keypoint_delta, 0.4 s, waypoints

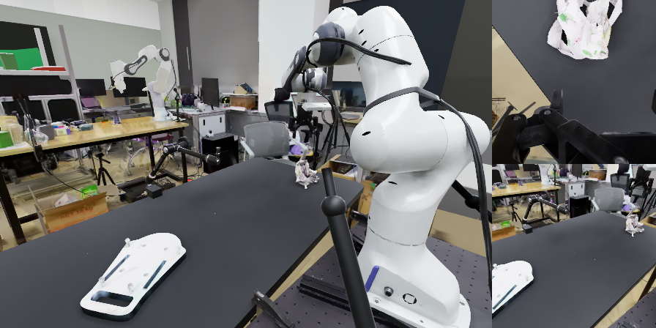R 278 275 1158, -1 100 1, -95 -1 -32, 83. Camera 485, 0 33 94, 100 0 0

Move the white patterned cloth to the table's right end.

R501498502506500500497501497
